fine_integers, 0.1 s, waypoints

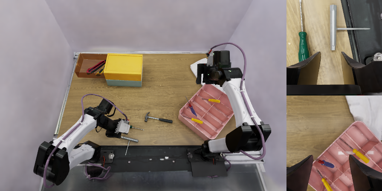R 348 -292 228, 63 1 -77, 2 -100 0, 69. L 110 162 65, -18 -65 -74, -97 25 1, 38. Camera -165 43 961, 50 -1 -87, -1 -100 0
34756,-29190,22804,-29517,-236,-10516,6899,10986,16237,6459,15300,-19597,5803,3765

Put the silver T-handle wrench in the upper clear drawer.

34699,-29139,22784,-29507,-336,-10472,7002,10383,13800,3406,15485,-19598,5808,3754
